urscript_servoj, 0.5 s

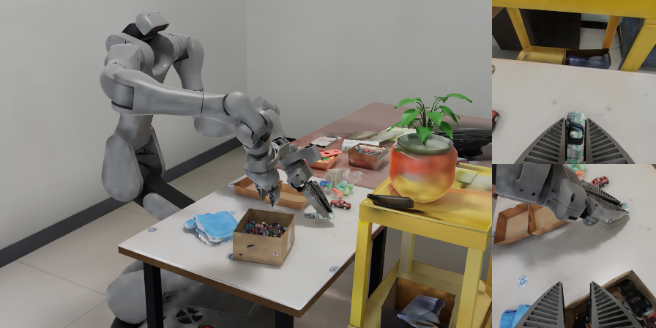R joints 17 -69 -96 -95 50 -43 64, 482 -203 125, -6 56 -82, 87 -37 -32, 36. L joints 50 -18 21 -93 -33 73 50, 628 -61 45, 63 -9 -77, -12 -99 2, 24. Camera 965 -1730 818, -32 88 -34, 94 34 0
servoj([0.2950, -1.2040, -1.6671, -1.6582, 0.8761, -0.7553, 1.1229]) # right
rq_move(179) # right
servoj([0.8672, -0.3162, 0.3609, -1.6185, -0.5794, 1.2686, 0.8764]) # left
rq_move(203) # left

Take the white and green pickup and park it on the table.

servoj([0.4154, -1.1760, -1.7341, -1.9212, 0.6321, -0.9315, 1.0632]) # right
rq_move(176) # right
servoj([0.8464, -0.2646, 0.4016, -1.5612, -0.6483, 1.2134, 0.8989]) # left
rq_move(173) # left
